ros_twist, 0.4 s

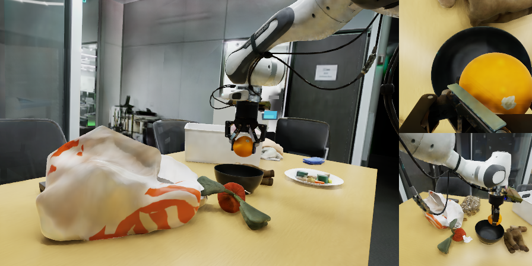R 565 -322 133, -1 -1 -100, -98 -18 1, 71. Camera 144 500 296, 59 -79 -12, -79 -61 8

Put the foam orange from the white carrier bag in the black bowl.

twist: {linear: {x: 0.001, y: 0.001, z: 0.000}, angular: {x: 0.00, y: 0.00, z: 0.00}}
gripper: {position: 0.031}
